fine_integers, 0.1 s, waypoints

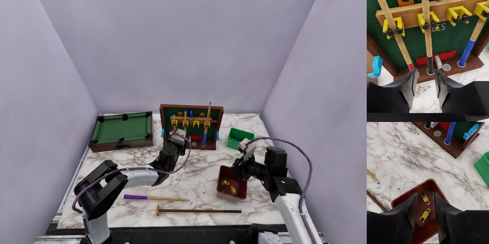R 257 -231 181, 66 58 -48, 66 -75 -1, 31. L 424 -3 151, 95 -29 -8, -30 -95 -7, 31. Camera -96 -5 840, 68 -2 -73, -2 -100 1
25709,-23111,18067,-22715,-8517,-13459,3107,42380,-333,15131,21703,-3962,20143,3097

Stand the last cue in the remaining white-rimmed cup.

25719,-23108,18065,-22672,-8559,-13590,3212,38928,704,12088,23262,-7081,18004,3196
